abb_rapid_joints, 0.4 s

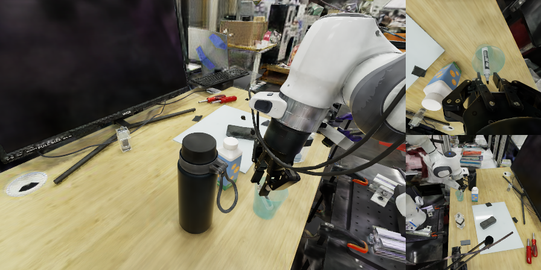R joints 24 0 7 -161 21 171 -40, 360 200 100, 11 13 -99, -75 66 0, 35. Camera 301 555 448, 44 -70 -55, -83 -56 5
MoveAbsJ [24.1,-0.1,7.2,-161.0,20.8,171.2,-39.5], vmax, fine, tool0;
g_MoveTo 34.7;

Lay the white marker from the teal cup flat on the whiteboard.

MoveAbsJ [24.1,-0.6,7.1,-161.3,20.4,171.0,-39.2], vmax, fine, tool0;
g_MoveTo 0.4;
